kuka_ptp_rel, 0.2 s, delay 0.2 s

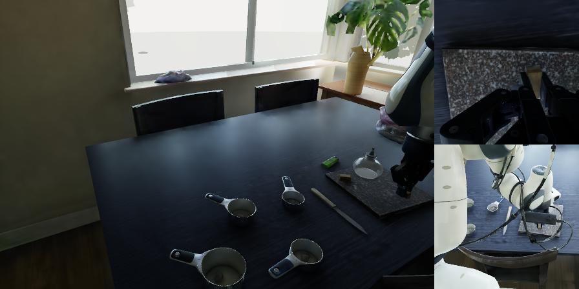R joints -8 37 -12 -129 28 164 -37, 471 -208 45, 0 1 -100, 13 99 1, 14. Camera 186 513 483, 79 -42 -45, -47 -88 0

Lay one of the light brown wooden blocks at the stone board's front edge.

PTP_REL {A1 -0.07, A2 0.16, A3 0.08, A4 0.08, A5 -0.01, A6 0.05, A7 -0.04}
GRIP(0.0)
